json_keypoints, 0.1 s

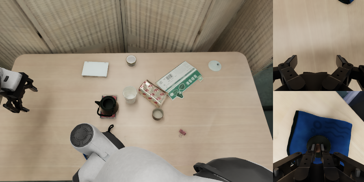R 295 132 46, 0 0 -100, -65 76 0, 11. L 497 422 177, -3 -17 -99, -98 19 0, 85. Camera 185 -21 878, 43 -2 -90, -5 -100 0
{"right": {"points": [294.9, 132.1, 166.1, 304.8, 120.4, 46.1, 285.1, 143.7, 46.1]}, "left": {"points": [500.9, 442.2, 295.4, 445.8, 432.1, 177.1, 548.6, 411.7, 177.4]}}

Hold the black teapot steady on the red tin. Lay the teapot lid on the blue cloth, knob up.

{"right": {"points": [294.9, 132.2, 166.1, 301.5, 124.4, 46.1, 288.3, 139.9, 46.1]}, "left": {"points": [478.9, 464.1, 297.7, 425.1, 463.6, 178.3, 528.2, 444.1, 178.0]}}
